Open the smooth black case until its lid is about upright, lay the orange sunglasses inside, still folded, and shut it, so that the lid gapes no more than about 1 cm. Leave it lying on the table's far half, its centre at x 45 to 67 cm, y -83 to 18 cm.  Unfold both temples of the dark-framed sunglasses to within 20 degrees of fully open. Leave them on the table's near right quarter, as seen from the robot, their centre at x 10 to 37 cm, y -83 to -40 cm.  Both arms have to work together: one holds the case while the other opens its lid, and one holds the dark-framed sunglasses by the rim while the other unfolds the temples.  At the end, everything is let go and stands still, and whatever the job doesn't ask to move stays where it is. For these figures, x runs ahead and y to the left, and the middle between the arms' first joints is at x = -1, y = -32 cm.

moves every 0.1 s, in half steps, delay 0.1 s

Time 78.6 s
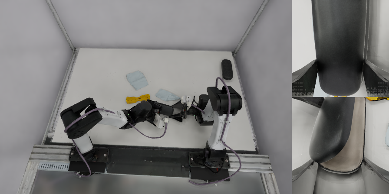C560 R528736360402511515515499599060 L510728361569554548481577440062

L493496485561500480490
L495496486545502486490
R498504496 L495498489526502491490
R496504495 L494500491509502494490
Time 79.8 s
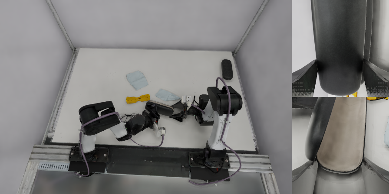C560 R528736361402511516516499599060 L509728360573531560487594468062

R500504497
hold
hold
L500502500497500500514
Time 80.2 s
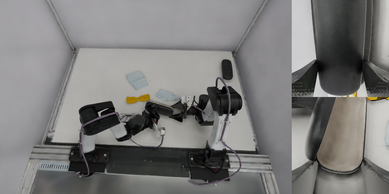C560 R528736360402511516515499599060 L509728359574531560488594467062

L500502500497500500510
L500502500497500500510
L501494506
L501492506
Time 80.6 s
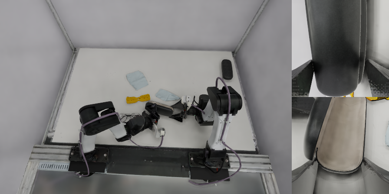C560 R528736360402511515515499599060 L509729359574532559486593466072

L501492506
L492480480
L485468452
L479462440
L478438455501496498500
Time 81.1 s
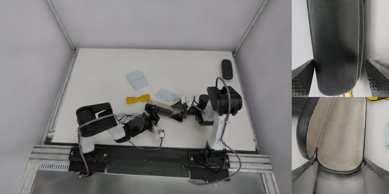C560 R528736360402511515515499599060 L508728356574533558486593465072

L473420486498492499500
L468408504497488500500
L454424523483492507500
L444450541467494515500
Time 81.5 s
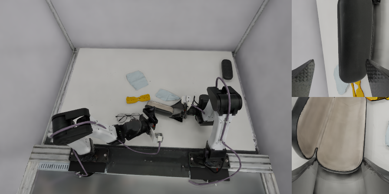C560 R528736360402511515515499599060 L506715347577532555488592463072

L437476556453496521500
L439492554448500521500
L449512540443504521500
L457524533439504520500
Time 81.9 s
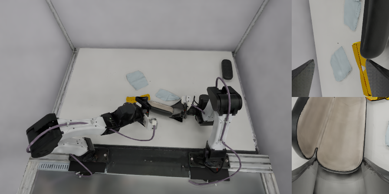C560 R528736360402511515515499599060 L496707357572546552487583446072

L469526532439498516495
L480524535442494512495
L487534535444486509494
L489538536447482509500
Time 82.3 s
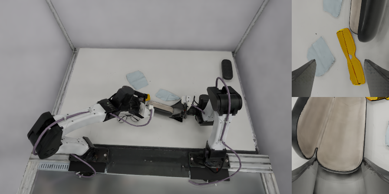C560 R528736360402511515515499599060 L491710363566564539484563424068

L491534540449478505495
L493528547450476504500
L494524553453474501500
L493524551454472499500
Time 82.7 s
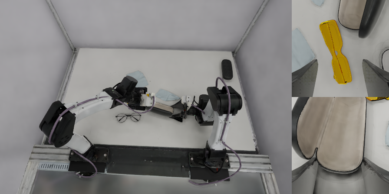C560 R528736360402511515515499599060 L489716368560575529490542410063

L497516535467480498500
L498514530468482497500
L499510529471486496500
L500508537472486495500
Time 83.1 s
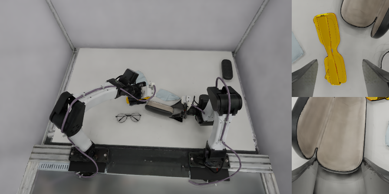C560 R528736360402511515515499599060 L487720373555581519503521402063

L498508533481488496500
L500508524484490496500
L502504521486492495500
L503502530486492495500
